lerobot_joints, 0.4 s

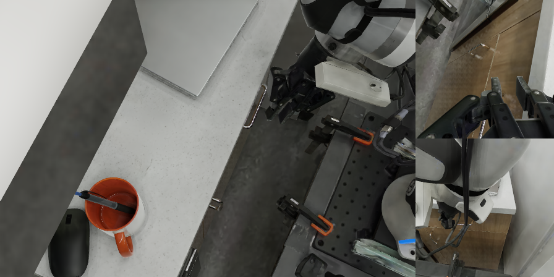R joints -5 -10 -23 -167 58 138 -16, 318 -34 175, 25 58 -78, 81 32 49, 21. Camera 294 311 1058, 13 -27 -95, -90 -43 0
{"j1.pos": -4.9, "j2.pos": -10.4, "j3.pos": -22.6, "j4.pos": -166.9, "j5.pos": 57.5, "j6.pos": 137.6, "j7.pos": -15.9, "grip.pos": 26}

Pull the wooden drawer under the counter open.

{"j1.pos": -2.8, "j2.pos": 1.9, "j3.pos": -24.6, "j4.pos": -168.3, "j5.pos": 97.9, "j6.pos": 140.0, "j7.pos": -47.9, "grip.pos": 26}
